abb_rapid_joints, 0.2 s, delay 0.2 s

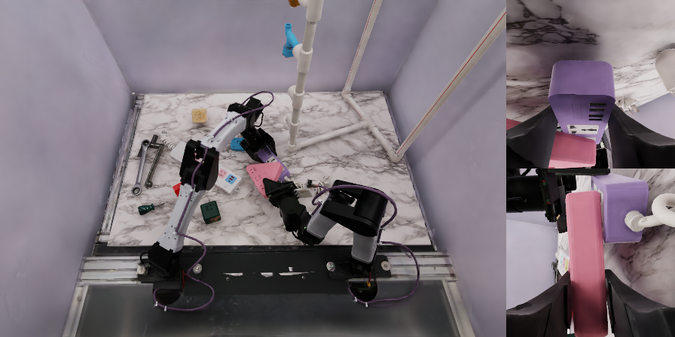R joints 60 107 21 73 48 76, 277 -28 70, 97 18 -16, -8 -41 -91, 31. L joints -29 149 135 -68 26 -63, 403 -27 39, -9 -43 -90, 55 -77 31, 50. Camera -168 40 952, 50 -1 -87, -1 -100 0
T_ROB_R: MoveAbsJ [59.6,107.2,21.2,73.0,48.1,76.5], vmax, fine, tool0;
T_ROB_R: g_MoveTo 30.7;
T_ROB_L: MoveAbsJ [-28.6,148.9,135.1,-68.2,25.8,-63.2], vmax, fine, tool0;
T_ROB_L: g_MoveTo 50.2;

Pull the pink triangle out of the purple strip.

T_ROB_R: MoveAbsJ [60.3,98.7,25.6,61.5,48.9,75.7], vmax, fine, tool0;
T_ROB_R: g_MoveTo 0.0;
T_ROB_L: MoveAbsJ [-28.7,149.7,135.8,-68.7,25.9,-63.6], vmax, fine, tool0;
T_ROB_L: g_MoveTo 7.6;
